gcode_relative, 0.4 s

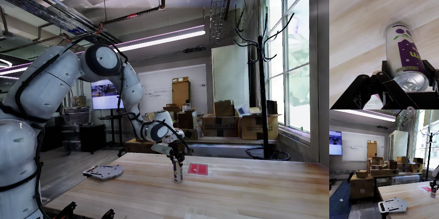R 585 -302 103, 28 -15 -95, 46 89 0, 54. Camera -210 -496 470, 95 30 -4, 30 -95 -6

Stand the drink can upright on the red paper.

G91 G1 X7.5 Y-5.4 Z22.4 A0.0 B0.0 C0.0 S13.2
